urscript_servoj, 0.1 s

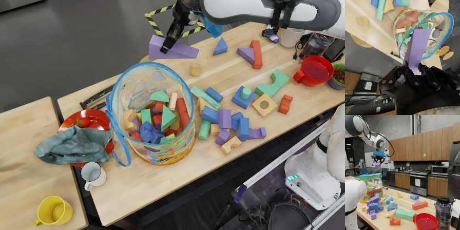R joints 31 -7 -9 -109 21 120 -24, 538 280 411, 16 42 -89, -62 75 24, 35. Camera 83 585 1030, 36 -26 -89, -59 -81 0
servoj([0.5352, -0.1195, -0.1617, -1.9066, 0.3726, 2.0936, -0.4187])
rq_move(153)

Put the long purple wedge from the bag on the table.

servoj([0.4790, -0.0941, -0.3236, -1.8264, 0.5099, 1.8590, -1.0089])
rq_move(254)
